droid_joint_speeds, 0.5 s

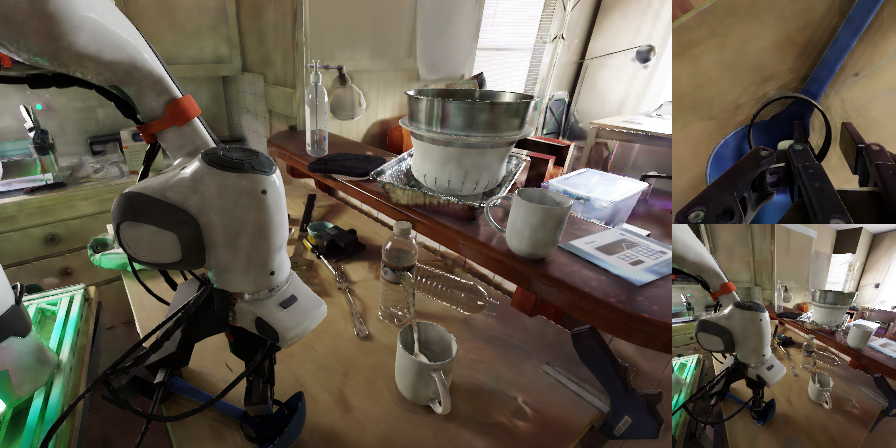R joints -17 6 -17 -148 4 154 -20, 363 -257 31, -1 0 -100, 33 94 0, 28. Camera 303 -600 474, 39 80 -45, 90 -43 1

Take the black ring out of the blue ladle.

[0.01, 0.00, -0.01, 0.00, 0.00, 0.00, 0.00, 0.67]
